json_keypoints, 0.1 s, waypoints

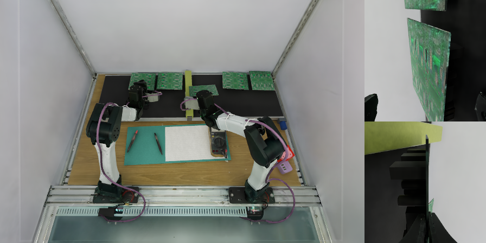R 458 -97 152, 90 2 -44, 43 7 90, 2. L 555 227 92, 93 -1 -36, -36 1 -93, 85. Camera -164 7 950, 51 0 -86, 0 -100 0
{"right": {"points": [350.0, -99.8, 203.9, 453.1, -97.8, 141.6, 462.9, -96.3, 161.7]}, "left": {"points": [443.3, 229.1, 135.1, 536.2, 228.0, 42.6, 574.2, 226.9, 140.9]}}

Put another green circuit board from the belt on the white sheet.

{"right": {"points": [421.4, -119.9, 218.2, 530.0, -110.2, 167.1, 536.9, -109.5, 185.8]}, "left": {"points": [448.4, 229.0, 135.7, 542.7, 228.4, 44.5, 579.3, 227.4, 143.7]}}
